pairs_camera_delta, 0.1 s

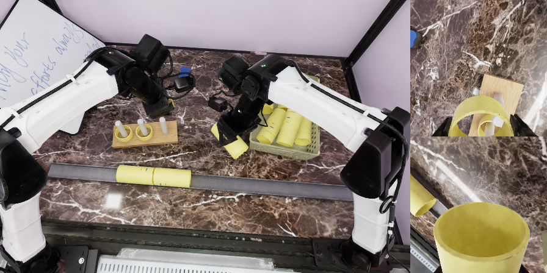R 69 5 675, -27 57 77, 75 -38 54, 52. L -119 -94 701, 22 18 96, 38 89 -26, 51. Camera 724, 2 -46 -89

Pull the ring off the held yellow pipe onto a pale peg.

R: position x=+2 y=+25 z=-7 rotation rx=+5.1 ry=-3.0 rz=-14.6 grip=-40 | L: position x=-11 y=+26 z=+6 rotation rx=-13.1 ry=-4.7 rz=+0.3 grip=-40
